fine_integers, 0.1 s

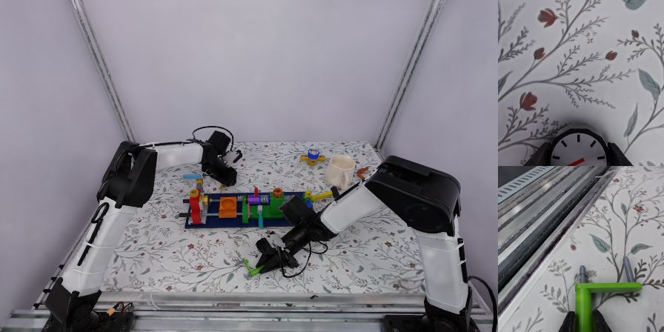R 154 -14 13, -41 77 -49, 88 47 0, 12. L 509 105 15, 37 -29 -88, -61 -79 -1, 43. Camera -173 6 660, 77 2 -64, 1 -100 -2
15355,-1398,1297,-11078,-18388,-6501,1206,50884,10534,1521,27506,-9435,6910,4335

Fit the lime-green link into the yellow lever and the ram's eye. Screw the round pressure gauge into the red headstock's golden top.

16163,-1689,3185,-12090,-18204,-7174,0,50414,11106,4050,27487,-9818,6576,0
